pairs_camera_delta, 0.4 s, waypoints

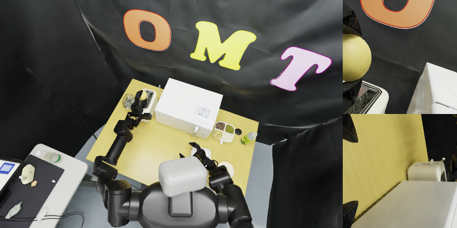R 85 238 1212, -64 -34 69, 68 -66 31, 92. L -200 -148 1266, 29 -82 49, 27 56 78, 69. Camera 1343, 2 -41 -91

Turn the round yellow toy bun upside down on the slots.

R: position x=+0 y=+0 z=+0 | L: position x=+4 y=+1 z=-1 rotation rx=+15.0 ry=-41.7 rz=+25.6 grip=-41
